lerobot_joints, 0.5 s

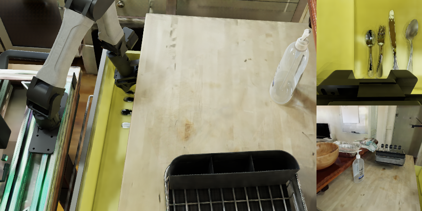R joints 65 147 63 2 19 63, 162 305 -191, 35 -1 -94, 0 -100 1, 32. Camera 357 -538 1001, -5 54 -84, 100 9 0
{"j1.pos": 64.8, "j2.pos": 147.0, "j3.pos": 63.1, "j4.pos": 2.3, "j5.pos": 19.0, "j6.pos": 63.3, "grip.pos": 43}

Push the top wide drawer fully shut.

{"j1.pos": 64.5, "j2.pos": 146.8, "j3.pos": 62.3, "j4.pos": 1.2, "j5.pos": 19.4, "j6.pos": 61.2, "grip.pos": 44}
